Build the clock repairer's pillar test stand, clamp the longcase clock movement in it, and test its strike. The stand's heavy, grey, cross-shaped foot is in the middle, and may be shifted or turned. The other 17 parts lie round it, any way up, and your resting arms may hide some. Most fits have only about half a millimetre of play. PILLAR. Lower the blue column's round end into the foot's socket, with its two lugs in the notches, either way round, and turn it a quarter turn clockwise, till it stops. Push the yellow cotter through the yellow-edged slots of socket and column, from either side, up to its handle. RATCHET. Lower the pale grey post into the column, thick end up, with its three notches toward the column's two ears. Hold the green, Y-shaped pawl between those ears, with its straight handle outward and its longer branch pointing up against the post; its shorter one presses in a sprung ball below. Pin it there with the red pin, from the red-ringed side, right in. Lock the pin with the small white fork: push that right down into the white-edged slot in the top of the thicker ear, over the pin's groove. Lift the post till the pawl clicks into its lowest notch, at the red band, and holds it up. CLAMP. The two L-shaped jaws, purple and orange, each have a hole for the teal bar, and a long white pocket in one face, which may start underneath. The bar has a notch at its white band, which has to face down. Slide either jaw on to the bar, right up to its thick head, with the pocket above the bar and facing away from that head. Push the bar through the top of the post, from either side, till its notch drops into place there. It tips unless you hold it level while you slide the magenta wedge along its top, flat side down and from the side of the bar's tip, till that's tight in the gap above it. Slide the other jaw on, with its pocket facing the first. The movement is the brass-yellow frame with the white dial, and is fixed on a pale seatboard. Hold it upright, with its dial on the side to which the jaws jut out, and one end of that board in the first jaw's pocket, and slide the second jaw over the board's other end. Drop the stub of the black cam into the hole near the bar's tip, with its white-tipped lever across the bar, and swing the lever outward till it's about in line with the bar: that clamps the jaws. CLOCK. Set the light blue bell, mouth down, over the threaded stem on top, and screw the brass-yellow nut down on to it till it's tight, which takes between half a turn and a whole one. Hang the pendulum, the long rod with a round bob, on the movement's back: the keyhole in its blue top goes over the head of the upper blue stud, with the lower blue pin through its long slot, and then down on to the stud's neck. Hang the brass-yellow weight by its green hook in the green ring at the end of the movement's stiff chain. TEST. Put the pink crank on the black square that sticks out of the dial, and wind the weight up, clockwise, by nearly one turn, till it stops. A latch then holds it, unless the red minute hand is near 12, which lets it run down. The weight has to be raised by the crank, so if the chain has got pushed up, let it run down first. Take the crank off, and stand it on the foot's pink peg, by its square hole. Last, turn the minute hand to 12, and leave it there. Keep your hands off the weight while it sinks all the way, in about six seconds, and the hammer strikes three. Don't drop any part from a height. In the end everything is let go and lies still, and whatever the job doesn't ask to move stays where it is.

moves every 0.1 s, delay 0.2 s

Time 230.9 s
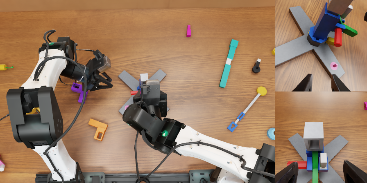C570 R508688320493553585600498509058 L476697330579561493518465408025

R491488507502499502500
R491488505502499503500
R492489504502499502500
R492489504502499502500
R492489504502499502500
